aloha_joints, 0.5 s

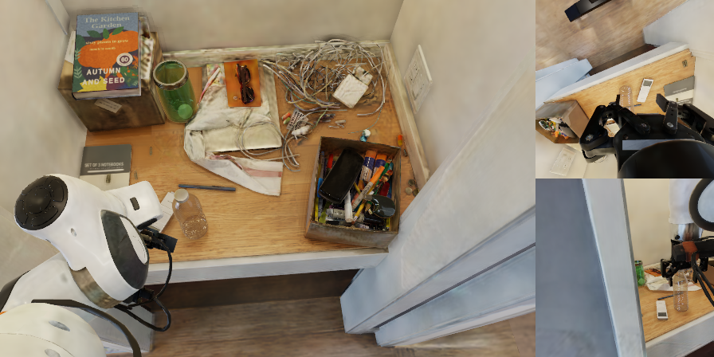R joints 2 0 14 -143 -19 152 50, 490 130 181, 20 -8 -98, 30 95 -2, 81. Camera 235 -110 943, 46 1 -89, 1 -100 0
[0.039, 0.005, 0.240, -2.500, -0.337, 2.658, 0.875, 0.92]

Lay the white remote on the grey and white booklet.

[0.142, 0.274, 0.171, -2.332, -0.778, 2.739, 1.427, 0.71]
